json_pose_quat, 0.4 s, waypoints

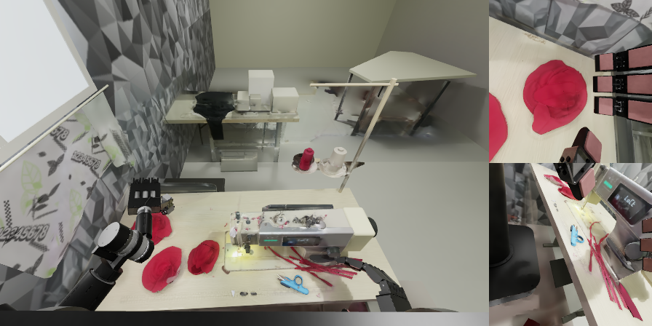R 261 -300 171, 58 79 20, 69 -36 -63, 107, tips -33 87 165, 39 200 219, 34 226 194, 35 246 163. L 624 392 143, 64 -44 -63, -44 -88 17, 42, tips -22 -99 157, -31 -140 156, -36 -161 132, -36 -179 105. Base. Camera 107 0 884, 73 1 -68, 0 -100 -1
{"right": {"position": [0.261, -0.300, 0.171], "rotation": [0.563, -0.629, -0.074, -0.532], "gripper": 0.107, "thumb": [-0.033, 0.087, 0.165], "index": [0.039, 0.200, 0.219], "middle": [0.034, 0.226, 0.194], "ring": [0.035, 0.246, 0.163]}, "left": {"position": [0.624, 0.392, 0.143], "rotation": [0.172, 0.887, -0.170, 0.393], "gripper": 0.042, "thumb": [-0.022, -0.099, 0.157], "index": [-0.031, -0.140, 0.156], "middle": [-0.036, -0.161, 0.132], "ring": [-0.036, -0.179, 0.105]}, "base": [0.000, 0.000, 0.000]}

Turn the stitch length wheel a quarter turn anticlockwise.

{"right": {"position": [0.285, -0.330, 0.155], "rotation": [0.609, -0.582, -0.009, -0.539], "gripper": 0.106, "middle": [0.033, 0.226, 0.194], "ring": [0.034, 0.246, 0.163]}, "left": {"position": [0.624, 0.392, 0.144], "thumb": [-0.023, -0.098, 0.157]}}
